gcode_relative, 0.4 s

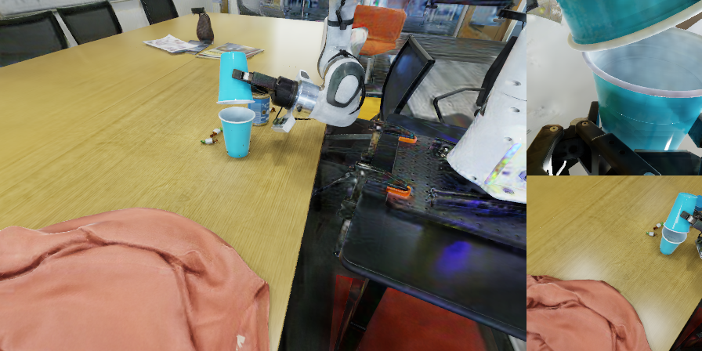R 572 -68 207, 86 43 27, -51 72 47, 76. Camera 200 568 450, 31 -73 -60, -91 -42 4

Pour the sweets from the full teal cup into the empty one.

G91 G1 X-0.2 Y1.0 Z11.9 A-0.7 B-0.7 C0.0 S76.3
